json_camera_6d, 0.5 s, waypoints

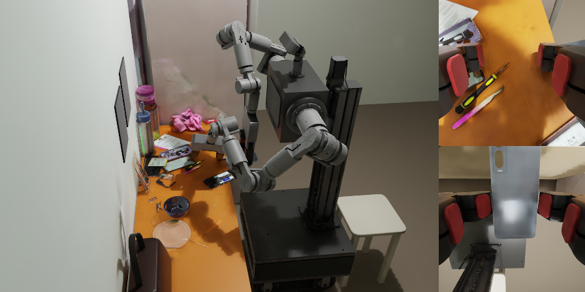R 135 74 2154, -9 81 58, -10 -58 81, 59. L -65 43 2130, -10 25 96, 99 16 6, 106. Camera 1273, 0 -83 -56
{"right": {"position": [0.135, 0.074, 2.154], "rotation": [-0.991, -0.012, -0.131, -0.100, -0.584, 0.806], "gripper": 0.059}, "left": {"position": [-0.065, 0.043, 2.130], "rotation": [0.136, -0.956, 0.261, 0.986, 0.156, 0.058], "gripper": 0.106}}

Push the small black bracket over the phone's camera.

{"right": {"position": [0.135, 0.075, 2.154], "rotation": [-0.991, -0.004, -0.136, -0.109, -0.577, 0.809], "gripper": 0.049}, "left": {"position": [-0.061, 0.043, 2.130], "rotation": [0.130, -0.955, 0.266, 0.987, 0.149, 0.056], "gripper": 0.106}}
